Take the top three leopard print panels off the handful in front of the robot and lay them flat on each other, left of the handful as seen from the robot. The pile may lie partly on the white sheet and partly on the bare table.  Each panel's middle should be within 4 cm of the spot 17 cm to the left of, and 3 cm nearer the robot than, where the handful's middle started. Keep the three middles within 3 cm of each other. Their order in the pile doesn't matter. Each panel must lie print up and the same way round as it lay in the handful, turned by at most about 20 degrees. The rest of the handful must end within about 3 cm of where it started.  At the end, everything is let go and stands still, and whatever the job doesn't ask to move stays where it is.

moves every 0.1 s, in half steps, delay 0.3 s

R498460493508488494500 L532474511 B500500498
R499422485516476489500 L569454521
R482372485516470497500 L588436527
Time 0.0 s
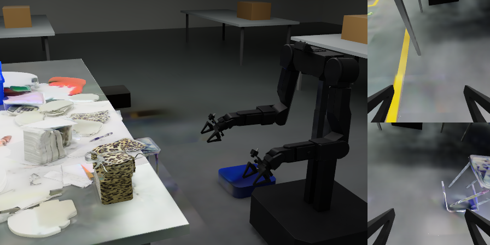C520 R527723788418554483470485594099e637698830 L571725661424556467468512594099e684698692

R477360482515470499500 L589432525
R486374479518470497500 L582422519
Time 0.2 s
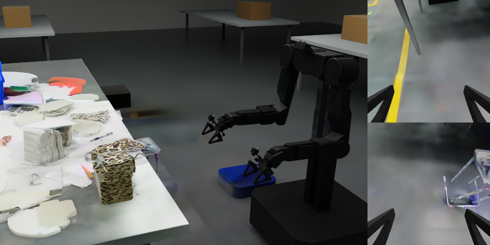C520 R529723787424562481465484592099e635698832 L574722662425557467468512594099e687699693

R493386477516468495500 L583422517
R492388480516470495500 L584424520
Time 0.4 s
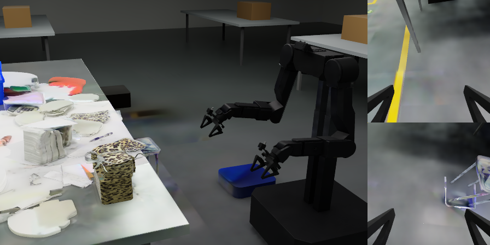C520 R527708787430567477453480586099e627694836 L585716667425558468469511594099e697698696

R489386484518470496500 L585426522
R490386480519470494500 L585426522
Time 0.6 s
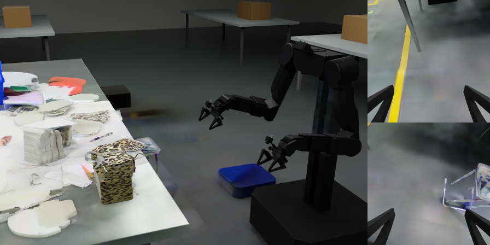C520 R527698784436572473442478579099e619691838 L592709669425557468468511594099e704697698

R489390484519472494500 L585426522
R491432489511482499500e438442528 L551452513
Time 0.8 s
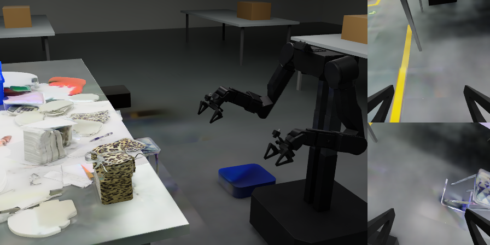C520 R526688782443577471433476571099e610686840 L601702672425557468468511594099e712695700

R494482500505494504500e475468530 L518478502
R509522509508496496500 L504498495
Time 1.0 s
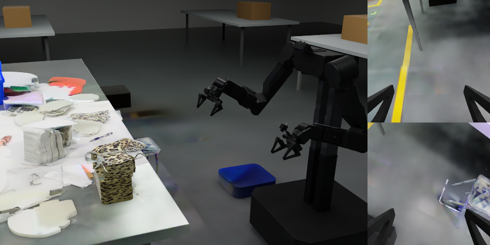C520 R526676780449581471426475562099e601680840 L609696674425557468468511594099e718693701

R511518499 L504500495
R508510496 L504500495
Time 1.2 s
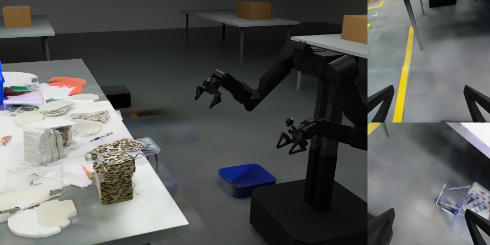C520 R524671780446579471425472560099e596676841 L611694675424556467468511594099e721692702

R505510497 L503500497
R504508499
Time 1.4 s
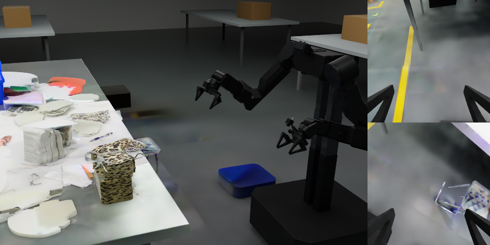C520 R524672780447580471425472560099e596676843 L611693675424556467468512594099e721692702

R504506501
R501506503
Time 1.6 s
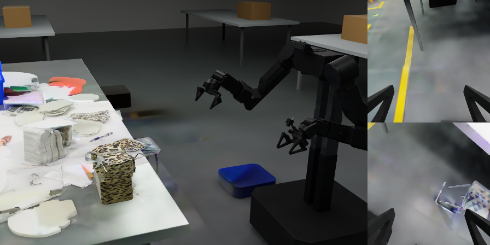C520 R524672780448580471425472560099e596676843 L612693674424556467468512594099e721692701

hold
hold
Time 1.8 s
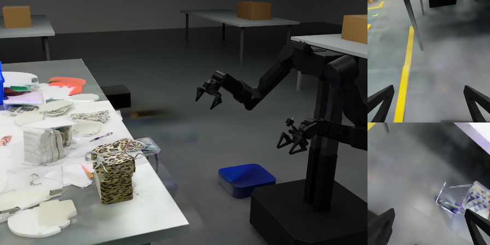C520 R525673780448580471424473559099e596676843 L612693674424557467468512594099e721692701

R501502496e498500499
R502500482500494500500e492494497
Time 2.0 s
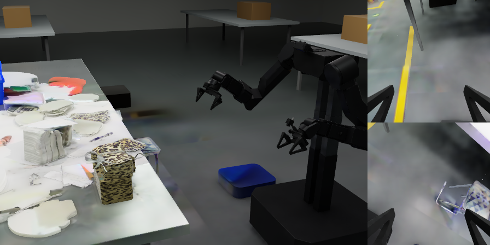C520 R525673780448580471424473559099e597676843 L612693674424556467468512594099e721692701

R503498461500484500500e482486492
R502494444502478501500e468478487
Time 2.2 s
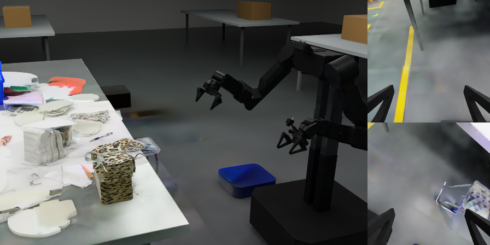C520 R525673780448581471424473559099e597676843 L612693674424556467468512594099e721692701

R501488429502474501500e455466483
R504488417504468499500e448458478
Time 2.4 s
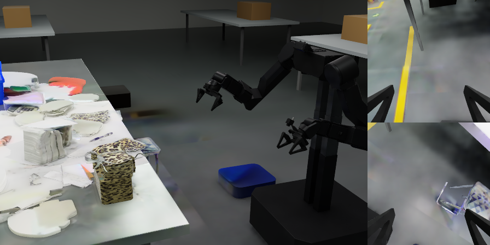C520 R527675776451581468420474554099e595675843 L612693674424556467468512594099e721692701

R510494415509466499500e442452477
R515498412509464499500e441444474
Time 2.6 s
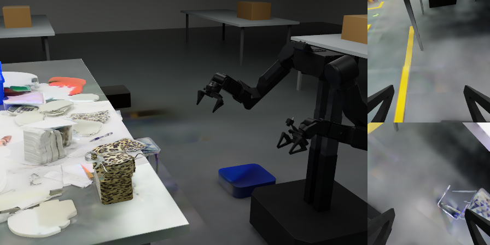C520 R527675771454582465417474549099e593673842 L612693674424556467468512594099e721692701

R520502416511460497500e439436473
R520508427515460494500e440430472
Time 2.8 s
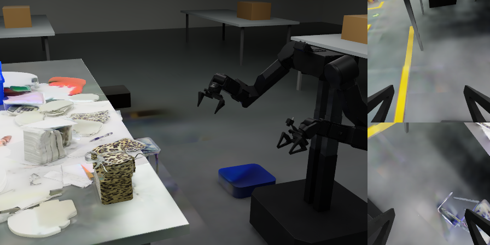C520 R529674762459583461411474537099e588669840 L612693674424556467468512594099e721692701

R518512439516464495500e441422470
R516514453518468496500e444416471
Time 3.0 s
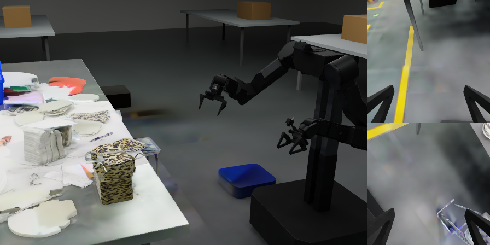C520 R533675750469585457405475519099e581662836 L612693674424556467468512594099e721692701

R513520468523468495500e449410470
R503520486525472494500e453406470
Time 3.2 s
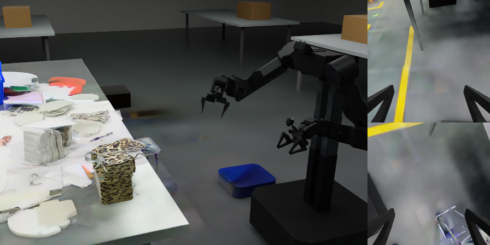C520 R535676745476587457403476507099e576656834 L612693674424556467468512594099e721692701

R492516504525480494500e459402472
R482514515525486496500e467402472
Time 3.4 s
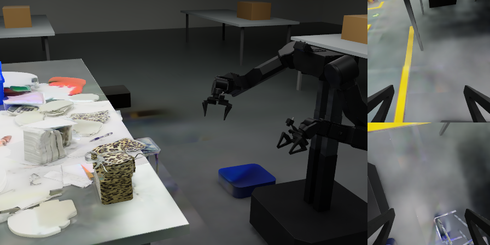C520 R538678740484590460402479493099e571648831 L612693674424556467468512594099e721692701

R475510532527488496500e473402474
R464504545525494496500e480404477
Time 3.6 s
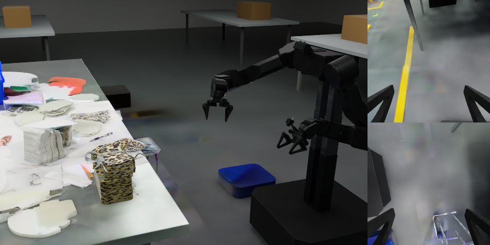C520 R540681738493594468403485479099e566636827 L612693674424556467468512594099e721692701

R453494552523500499500e485408480
R447486558523502501500e491412482
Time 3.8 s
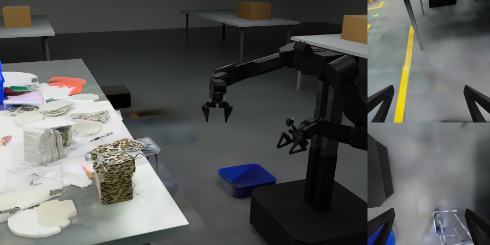C520 R540683740498597476405491472099e563627825 L612693674424556467468512594099e721692701

R446478560519506500500e495416484
R444474561516508503500e499422485
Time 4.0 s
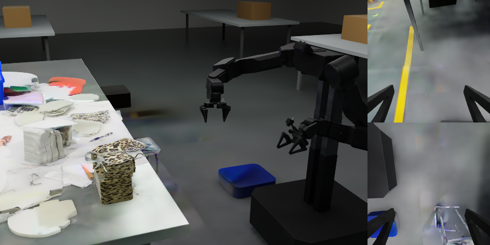C520 R537683745500599483405495470099e562618823 L612693674424556467468512594099e721692701

R447470558513508504500e502430488
R450466555513510504500e505440491
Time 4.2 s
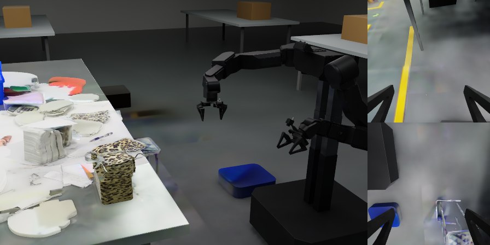C520 R533682751502599490404499471099e561610821 L612693674424556467468512594099e721692701

R454466548511510506500e505448491
R462468538507508504500e504456493
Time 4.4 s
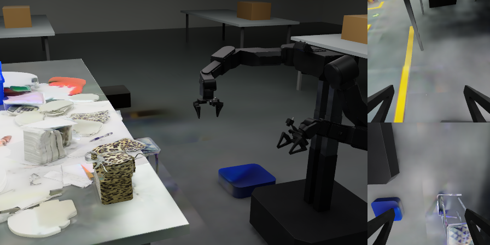C520 R528680756502600494404500473099e561603820 L612693674424556467468512594099e721692701

R472472528505506504500e504468495
R480480515e503480497
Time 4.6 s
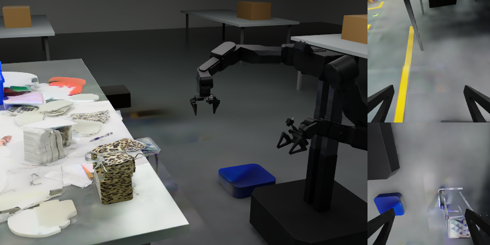C520 R525678760501600497403500475099e561600819 L612693674424556467468512594099e721692701

R491488503e503490499
R494490500
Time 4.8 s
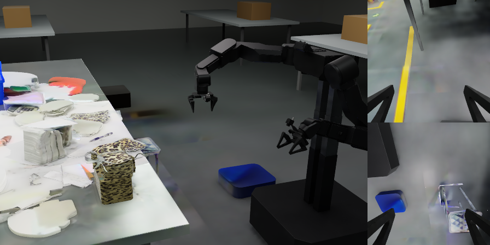C520 R522676765500600500402500478099e562596818 L612693674424556467468512594099e721692701

R494490498
R495490496
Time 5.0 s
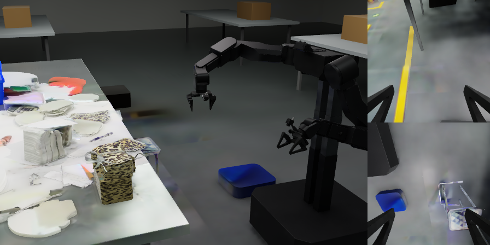C520 R521675766500600500402500479099e562595818 L612693674424556467468512594099e721692701

R495490496
R495490496
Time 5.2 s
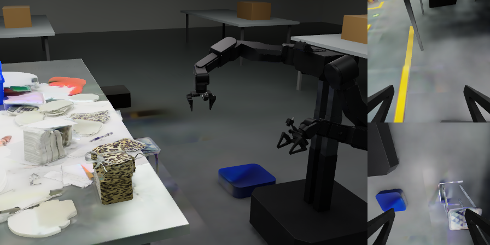C520 R521675766500600501402500479099e562595818 L612693674424556467468512594099e721692701

R497490497
R497494497
R499496497
hold
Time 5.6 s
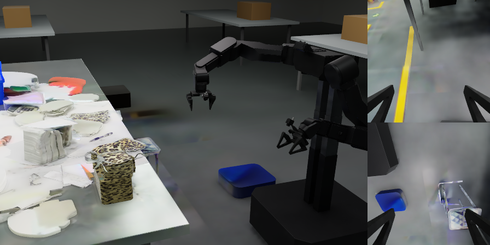C520 R521674766500600500402500479099e562594818 L612693674424556467468512594099e721692701

hold
B505502499
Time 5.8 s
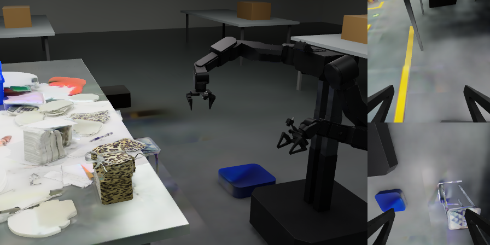C520 R521674766499600500402499479099e562594818 L612693674424556467468512594099e721692701

B509503498
B514505497
B518507497
B519508497
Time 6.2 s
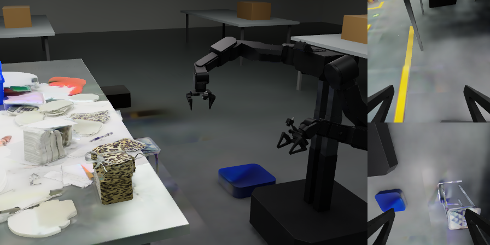C520 R520674766499600500402499479099e562594818 L611693674424556467468512594099e721692701

B519508497
B519508496
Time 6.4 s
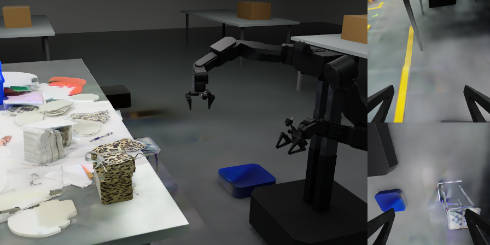C520 R519674765499600500402499479099e560594818 L609693674424556468469512594099e719692700

B519507496
B519507496
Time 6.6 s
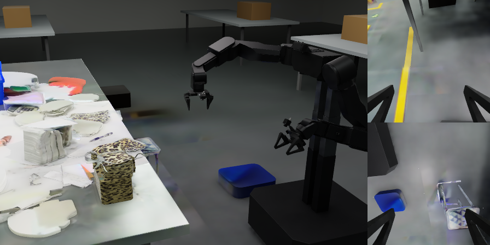C520 R517674764499600500402499480099e559594817 L607693672424556468469512594099e717692698

B519508496
B519508496
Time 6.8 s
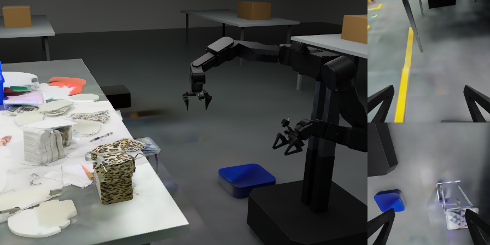C520 R515674763499600500402499480099e557594816 L605693671424556468470512594099e715692696

B519508497
B519508497
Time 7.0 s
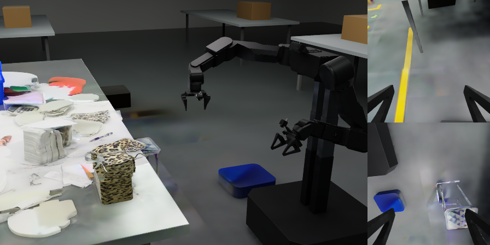C520 R513674763499600500402499480099e555594815 L602693670424556468470512595099e713692695

B519508497
B519508496
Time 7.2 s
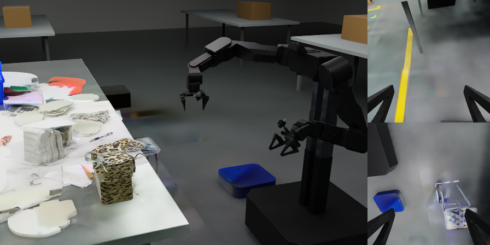C520 R511674762499600500402499481099e554594814 L601693669424556469470512595099e711692694

B519508496
B520508496
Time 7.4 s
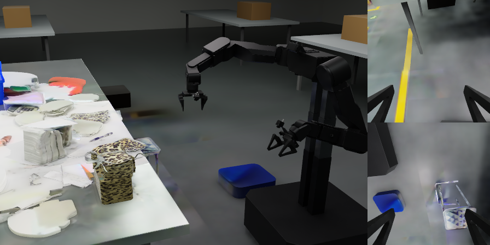C520 R509674761499600500402499481099e552594813 L598693668424556469471512595099e708692692

B520507496
B520507497
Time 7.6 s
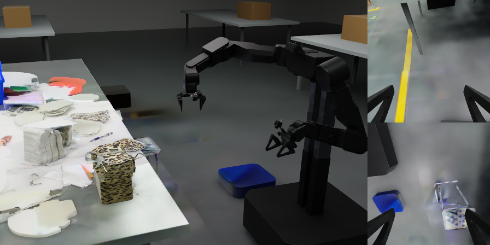C520 R507674760499600500402499481099e550594812 L596693667423556469471512595099e706692690

B519507497
B519508497
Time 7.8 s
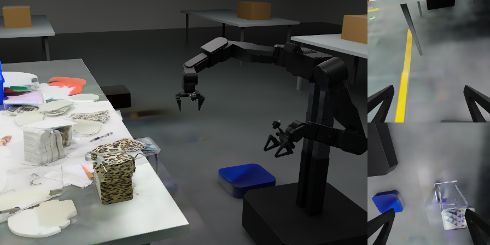C520 R505674760499600500402499482099e548594811 L593693666423556470471512595099e704692689

B519508496
B519508496
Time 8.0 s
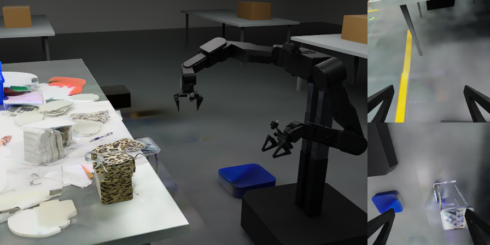C520 R503674759499600500402499482099e547594810 L591693665423556470472512595099e702692688

B519508496
B519508496
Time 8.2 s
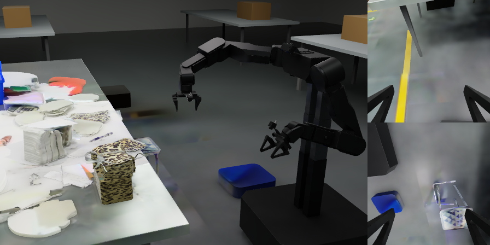C520 R501674758499600500402499482099e544594809 L588693664423556470472512595099e699692686

B519508496
B519508497
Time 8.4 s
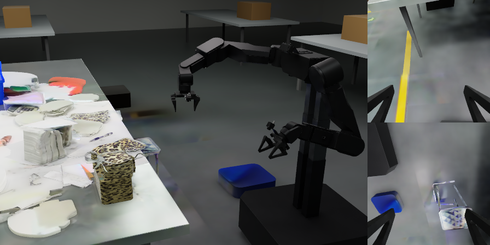C520 R499674758499600500401499483099e543594809 L587693663423556470472512595099e697692685

B519508497
B519508497
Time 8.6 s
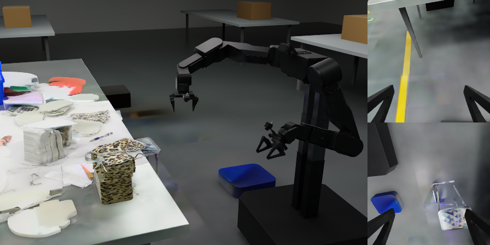C520 R497674757499600500401499483099e541594808 L584693661423556471473512595099e695692683

B519508496
B519508496
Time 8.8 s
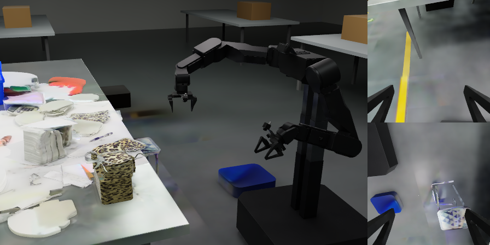C520 R495674756499600500401499484099e539594807 L581693660423556471473512596099e692692681

B519508496
B519508496
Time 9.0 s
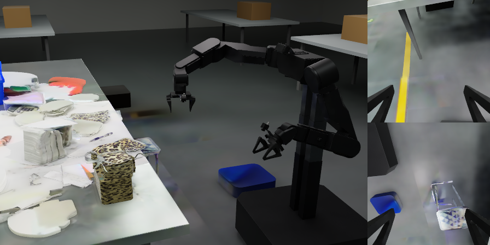C520 R493674755499600500401499484099e537594806 L579693659423556471473512596099e690692680

B519507496
B519507497
